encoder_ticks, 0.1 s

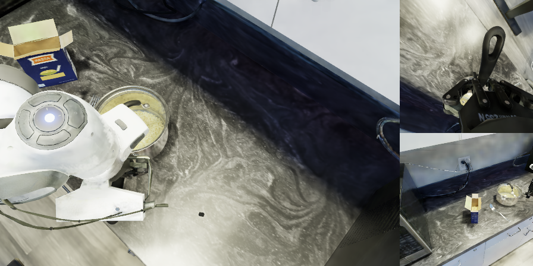R joints -7 28 -7 -117 22 149 -73, 610 -130 85, 13 11 -98, -65 76 -1, 24. Camera 534 -402 722, 36 29 -89, 65 -76 1
1972,2368,1969,721,2297,3747,1219,24

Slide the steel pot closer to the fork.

1980,2349,1966,700,2296,3742,1230,0
